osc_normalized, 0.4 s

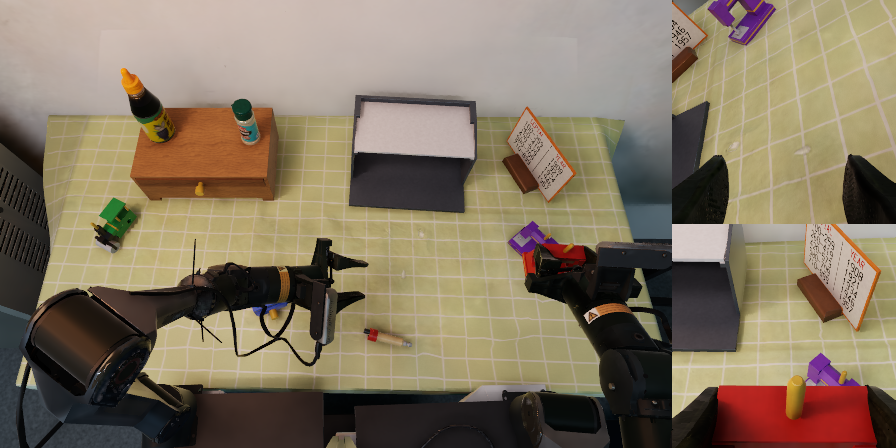R 217 -301 241, 82 -3 -58, -4 -100 -1, 58. L 211 -6 122, 21 -87 -45, -84 8 -54, 48. Camera -13 19 861, 40 2 -91, 2 -100 -1

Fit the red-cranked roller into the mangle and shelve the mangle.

[0.000, 0.000, 0.000, 0.000, 0.000, 0.000, 0.65, -0.173, 0.097, -0.199, 0.084, 0.288, -0.145, 0.02]
